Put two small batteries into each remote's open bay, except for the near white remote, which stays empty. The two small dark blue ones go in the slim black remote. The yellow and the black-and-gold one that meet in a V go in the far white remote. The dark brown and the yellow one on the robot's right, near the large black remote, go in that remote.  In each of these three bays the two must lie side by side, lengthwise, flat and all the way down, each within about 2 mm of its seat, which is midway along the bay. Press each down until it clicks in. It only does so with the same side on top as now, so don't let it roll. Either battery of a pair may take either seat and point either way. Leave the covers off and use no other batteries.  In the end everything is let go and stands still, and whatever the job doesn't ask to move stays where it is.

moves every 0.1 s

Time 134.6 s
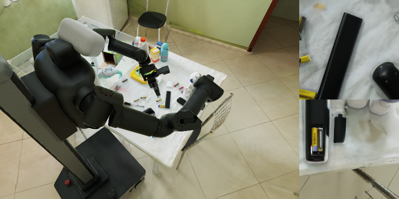C553 R574745426518595525577502437047e521666351 L516758461535594498512493401021e424662478

L501508508503517501500e509494494
L497508511504517503500e509494494
L493507516504515504500e508494494
L490506516503513505500e507494495
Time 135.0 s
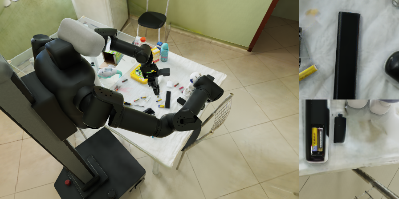C553 R574745426518595525577502437047e521666351 L514762466530595494489498401021e427660476

L490504516504509506500e506495495
L493502510503505504500e505497496
L498500502e502499499
hold
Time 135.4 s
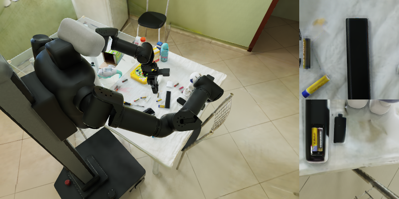C553 R574745426518595525577502437047e521666351 L512762469526597496482500402021e428659475

hold
hold
hold
L501501499500500500530
L502502499500499500530
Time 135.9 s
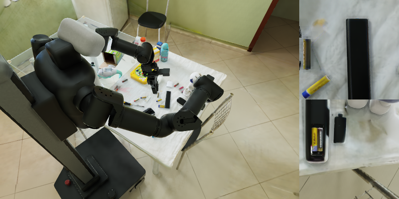C553 R574745426518595525577502437047e521666351 L512763469526597496482500402036e429659474

L502503498499499500523
L502503497499500500508
L502503497
L502503498
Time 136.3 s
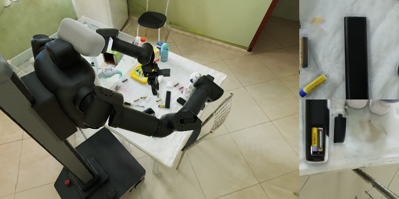C553 R574745426518595525577502437047e521666351 L513763468526597495483500402051e429659473

L501503498
L502503498
L502504497
L502504497
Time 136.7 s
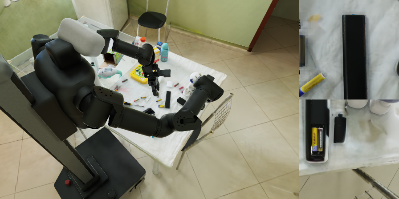C553 R574745426518595525577502437047e521666351 L513764468526597495483500402051e430660472

L502504498
L501503498
L500503499
L500504499
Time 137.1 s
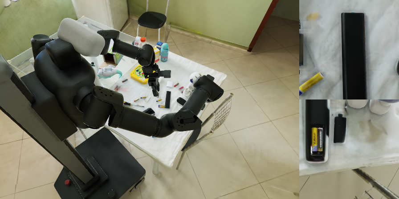C553 R574745426518595525577502437047e521666351 L514765467526597495483500402051e431660471

L500505500
L500504499
L500504500
L501504499e499507497
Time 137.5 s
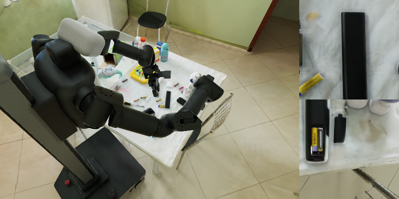C553 R574745426518595525577502437047e521666351 L514767468526597496482500402051e431661470

L500505499e499508497
L500503495
L500501498
hold
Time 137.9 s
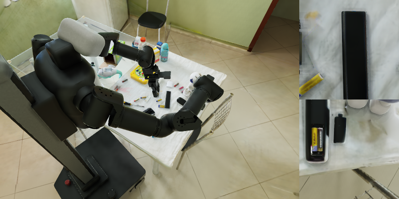C553 R574745426518595525577502437047e521666351 L514767467526597495483500402051e431663470

hold
hold
L500500499500499500460
L500500499500499500460
L500501499500500500460
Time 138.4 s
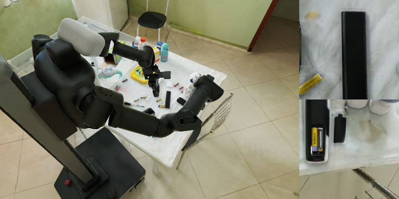C553 R574745426518595525577502437047e521666351 L514767467526597495483500401042e431663470

L500501500500500500460
L500500500500500500460
hold
L499496500
L500491500
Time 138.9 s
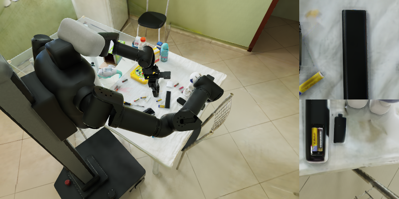C553 R574745426518595525577502437047e521666351 L513767467525597495483500401042e430662471

L500483506501501500490
L501478510501502499490
L499475523501506499490
L497474532501510499490
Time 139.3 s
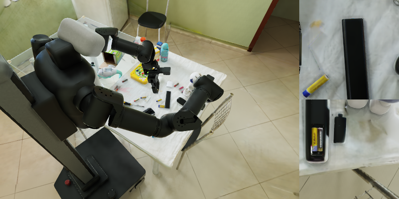C553 R574745426518595525577502437047e521666351 L513759472525596493476499403042e429658475

L499483527502506499490
L500494511
hold
hold
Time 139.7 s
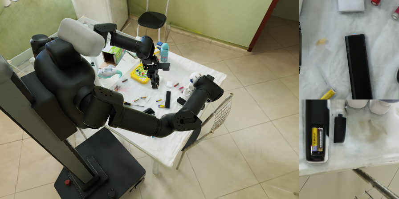C553 R574745426518595525577502437047e521666351 L512756477526596494473501404042e427655478

hold
L502500503e500500500
L503501511500502499490e499501501
L504503522501505498490e496503503
L502504530501506497490e494504505
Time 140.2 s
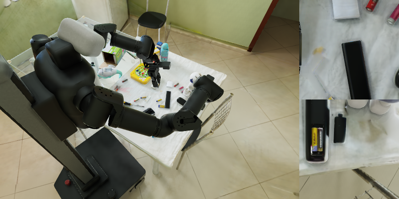C553 R574745426518595525577502437047e521666351 L514756481528596492467502406042e427655478

L498505533501508498490e493504506
L492506534502509501490e494505505
L488506530502509502490e495505503
L487505523501507502490e495504504
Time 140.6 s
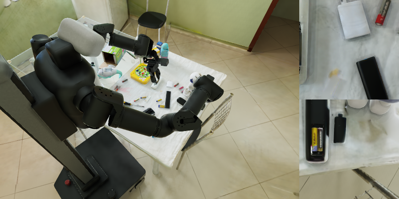C553 R574745426518595525577502437047e521666351 L512758493526596490455504411042e425657480

L489503517501505502490e496503503
L495502508e499502500
L499501502
hold
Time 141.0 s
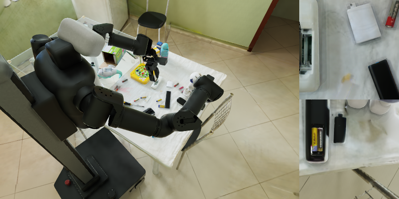C553 R574745426518595525577502437047e521666351 L510759496525596490452504413042e424657480

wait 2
L502502500
L503504499500499500490
L503503499
L503503499
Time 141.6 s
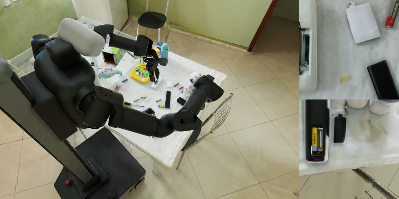C553 R574745426518595525577502437047e521666351 L511760496525596490452503412042e425658479

L504503499
L503503498
L502503499
L501504500
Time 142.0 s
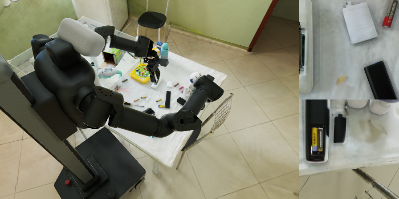C553 R574745426518595525577502437047e521666351 L512761495525596490452504412042e426659477

L501505500
L500504500
L500503500
L500503500
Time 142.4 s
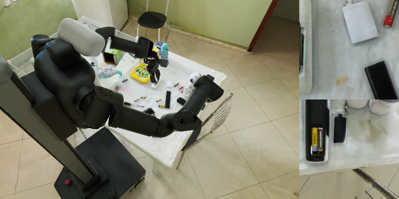C553 R574745426518595525577502437047e521666351 L512762495525596490453503412042e427660476

L500504500
L500503500
L500503500
L500503500
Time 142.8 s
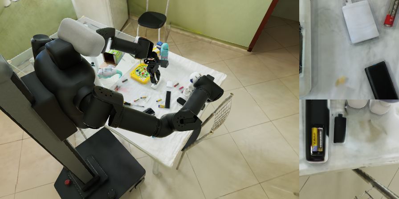C553 R574745426518595525577502437047e521666351 L512763495525596490453504412042e427661475

L499503500
L499503500
L499503500
L499503500
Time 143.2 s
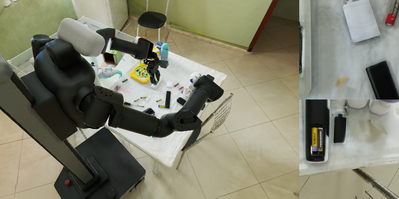C553 R574745426518595525577502437047e521666351 L512764495525596490452503412042e427661475

L498503500
L498503500
L498503500e499506498
L498503500e499506498
L498503499
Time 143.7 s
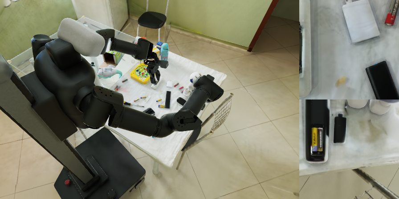C553 R574745426518595525577502437047e521666351 L512764495525596490452504412042e427662475

L498503499
L498503499
L498503499
L498503499
L499502500500499501514
L499502500500499501505
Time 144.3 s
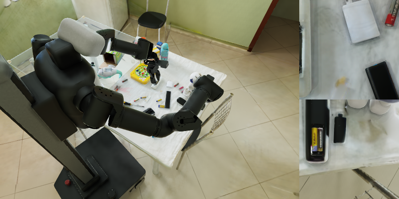C553 R574745426518595525577502437047e521666351 L512764495525596490453504412044e427662474

L499497500
L498493499
L500485495499502500500
L502479492499504499500
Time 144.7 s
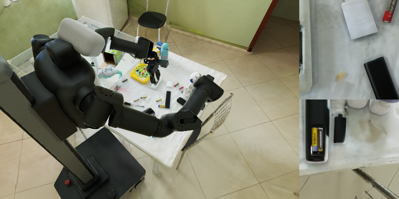C553 R574745426518595525577502437047e521666351 L512761493524596489451502413046e426660477

L503475481499510499500
L503474471498514499500
L502484481499509499500
L500495496
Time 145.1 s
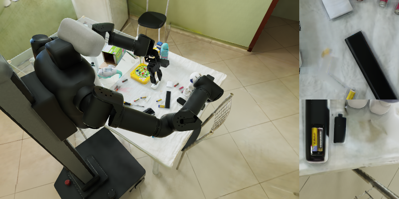C553 R574745426518595525577502437047e521666351 L513753485524596484440501420046e424656481

L498500503
L499500502
hold
hold
L503503493500504499500e501503498
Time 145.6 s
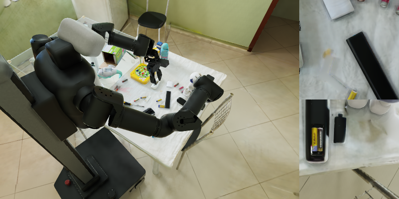C553 R574745426518595525577502437047e521666351 L513753485524596484439502420046e424657481

L508509472498513498500e502511493
L509517445495524497500e505520487
L506521428494529497500e505525483
L498520433495527499500e504524483
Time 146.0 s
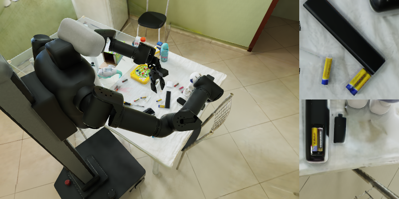C553 R574745426518595525577502437047e521666351 L516759468521594474419502441046e425662477

L495514453496519500500e503517487
L498506480498507500500e501507494
L500501496
L501499499
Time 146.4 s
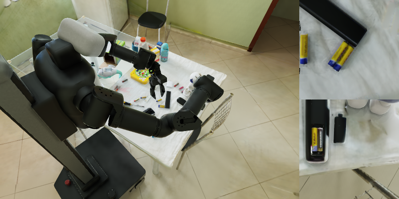C553 R574745426518595525577502437047e521666351 L514763456516593468411500455046e425666474

L501499499
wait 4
L501501498500500500505
L501502498500500500505
L501503497
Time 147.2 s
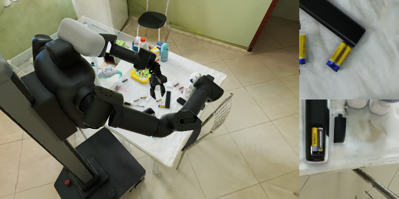C553 R574745426518595525577502437047e521666351 L514763456516593468411500454049e425667474

L501503497
L501503497
L501503497
L501503497
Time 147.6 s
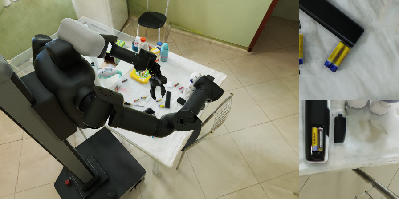C553 R574745426518595525577502437047e521666351 L515764455516593468411500454051e426667472

L501503497
L501503497
L501503498
L500504499
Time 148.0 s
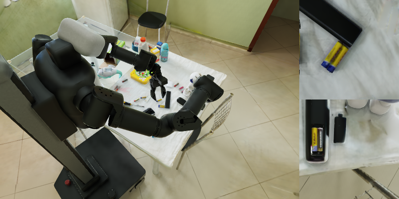C553 R574745426518595525577502437047e521666351 L515765454516593468411500454051e427668471

L500504499
L499505500
L500503499
L499504500
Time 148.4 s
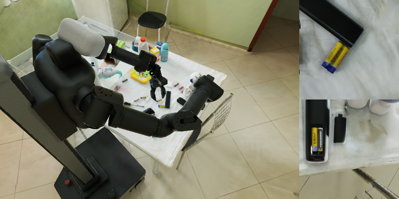C553 R574745426518595525577502437047e521666351 L515766454516593468411500454051e427668471

L500504499
L499505499
L500503499
L500502500
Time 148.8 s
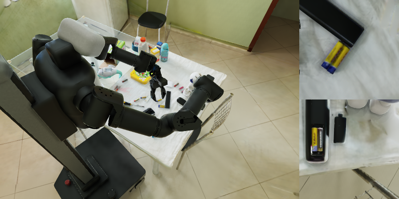C553 R574745426518595525577502437047e521666351 L516767454517593468411500454051e427669470

Le498505498
Le498505499
L499501497
hold
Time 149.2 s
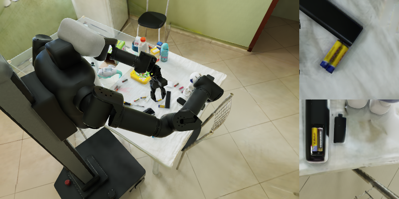C553 R574745426518595525577502437047e521666351 L515767454516593468411500455051e427670469

hold
hold
hold
hold
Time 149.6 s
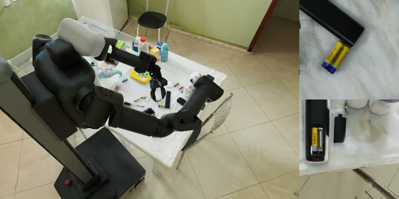C553 R574745426518595525577502437047e521666351 L515767454516593468411500455051e427670470

hold
L500500500500500500460
L500500500500500500460
L500500500500500500460
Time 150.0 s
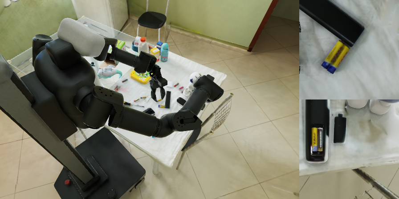C553 R574745426518595525577502437047e521666351 L515767454516593468411500455042e427670470

L500500500500500500460
L500500500500500500460
hold
L500495500
L500490500
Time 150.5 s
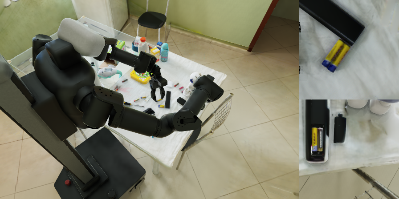C553 R574745426518595525577502437047e521666351 L515767454516593468411500454042e426670470

L501483505500499499490
L500479509500497499490
L498476522500491499490
L498474531501487499490
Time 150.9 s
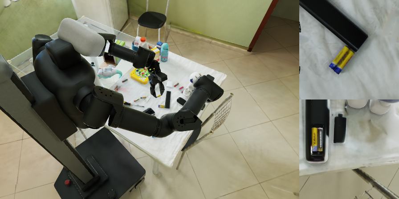C553 R574745426518595525577502437047e521666351 L514760458518593469414500449042e423667476

L499483522501492499490
L501493506
L501499498
hold
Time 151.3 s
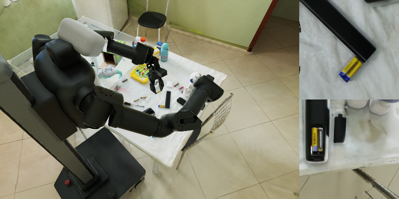C553 R574745426518595525577502437047e521666351 L514756464521593471418501443042e420665480

hold
L502501518500491499490e496501503
L498504563500472498490e485504511
L484508602502458498490e474506518
L476508593502464500490e476505516
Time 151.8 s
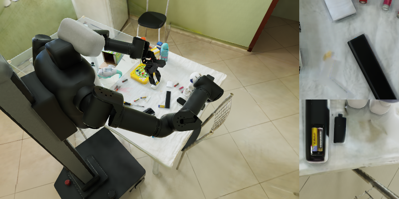C553 R574745426518595525577502437047e521666351 L510758490532593484446504416042e415666483

L485504541500484501490e489503507
L498500506499496500490
L501500497
hold
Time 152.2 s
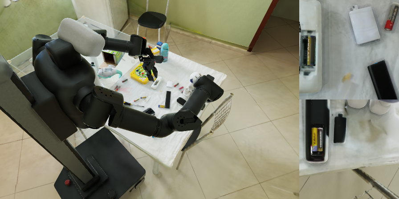C553 R574745426518595525577502437047e521666351 L508758496533593487454504411042e413667485

hold
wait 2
L502501499
L504503498
L503503498
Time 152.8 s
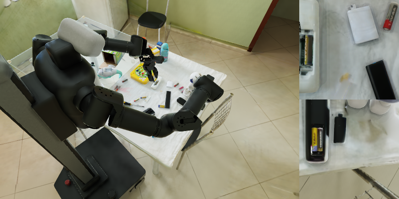C553 R574745426518595525577502437047e521666351 L509759496533593486454503411042e414667484

L503504499
L503504499
L502504498
L501504499
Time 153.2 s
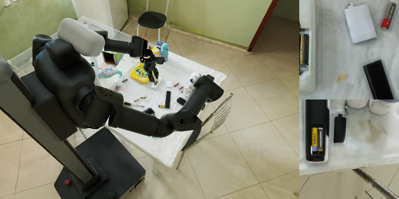C553 R574745426518595525577502437047e521666351 L510760495533593486455503411042e415668483

L500505500
L500505500
L500505500
L500504500
